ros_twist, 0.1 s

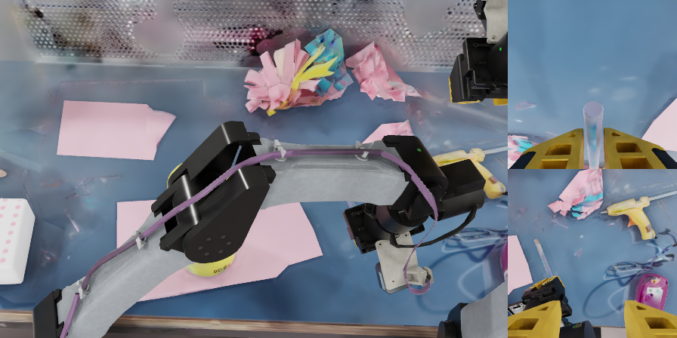R 266 -273 298, 40 4 -91, 3 -100 -3, 37. L 221 -163 51, 40 8 -91, -35 93 -7, 9. Camera -287 -2 779, 65 2 -76, 4 -100 0

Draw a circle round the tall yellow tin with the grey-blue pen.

right_twist: {linear: {x: 0.000, y: 0.000, z: 0.000}, angular: {x: 0.00, y: 0.00, z: 0.00}}
right_gripper: {position: 0.038}
left_twist: {linear: {x: 0.002, y: -0.003, z: -0.026}, angular: {x: -0.03, y: 0.02, z: -0.02}}
left_gripper: {position: 0.000}
